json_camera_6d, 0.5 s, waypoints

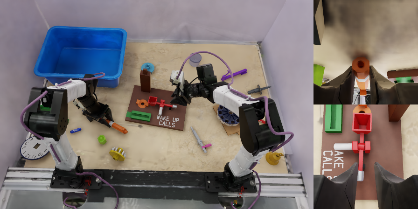R 70 -28 995, -85 9 52, 19 -87 45, 25. L -217 81 1027, 23 58 79, 51 -76 41, 22. Camera 963, 2 -47 -88
{"right": {"position": [0.070, -0.028, 0.995], "rotation": [-0.499, -0.481, -0.721, 0.187, -0.872, 0.452], "gripper": 0.025}, "left": {"position": [-0.217, 0.081, 1.027], "rotation": [-0.831, -0.306, 0.465, 0.508, -0.758, 0.409], "gripper": 0.022}}

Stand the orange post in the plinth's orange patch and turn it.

{"right": {"position": [0.070, -0.028, 0.995], "rotation": [-0.499, -0.481, -0.721, 0.187, -0.872, 0.452], "gripper": 0.025}, "left": {"position": [-0.217, 0.065, 0.994], "rotation": [-0.808, -0.360, 0.467, 0.552, -0.740, 0.384], "gripper": 0.008}}
